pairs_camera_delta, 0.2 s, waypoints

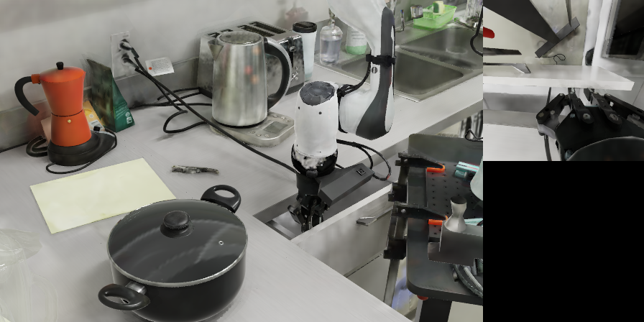R 156 148 1346, 4 83 55, -75 39 -53, 29. Camera 751, 0 -87 -50

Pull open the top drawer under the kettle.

position x=+11 y=+4 z=-12 rotation rx=-1.7 ry=+0.2 rz=-0.2 grip=+1
